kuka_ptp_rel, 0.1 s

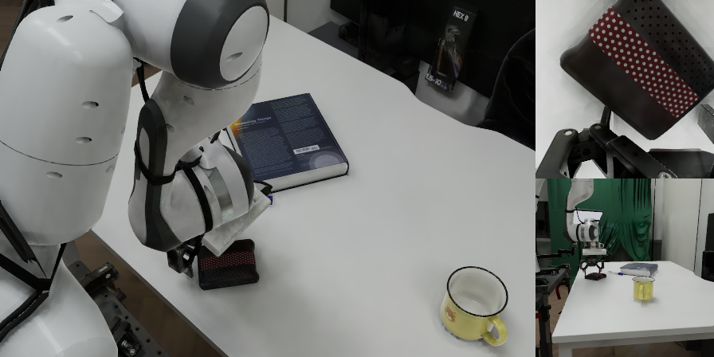R joints -3 28 15 -150 -66 173 -22, 335 157 6, 1 -1 -100, -99 -15 -1, 80. Camera -60 -417 938, 48 49 -72, 71 -70 0

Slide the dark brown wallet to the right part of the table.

PTP_REL {A1 0.08, A2 0.00, A3 -0.09, A4 0.02, A5 -0.01, A6 0.02, A7 0.00}
GRIP(80.4)
